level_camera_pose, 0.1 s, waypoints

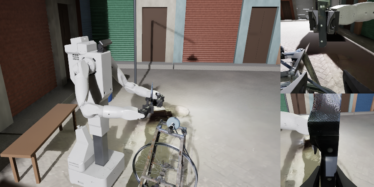R 101 758 1750, 38 5 92, 92 -1 -38, 21. L 139 804 1861, -38 0 -93, -93 0 38, 52. Base. Camera 1840, 0 34 94, 100 0 0
R525689687538505592592499462021 L535701715462500407407500538052 B500500500

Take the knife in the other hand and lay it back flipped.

R524691689538502592592500462000 L535701714461500408408500539052
